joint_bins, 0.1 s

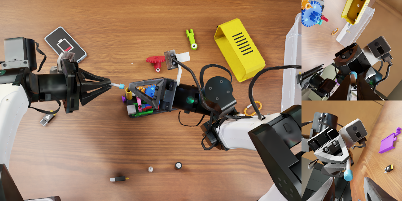R joints 30 103 31 76 -48 67, 285 58 194, 22 98 5, 41 -5 -91, 31. L joints 5 86 55 -45 69 -46, 290 121 199, 19 -92 -34, 56 -18 81, 5. Camera 19 35 906, 31 -2 -95, -1 -100 1

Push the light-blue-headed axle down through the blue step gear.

128 129 128 130 128 129 81 128 128 128 128 128 128 0
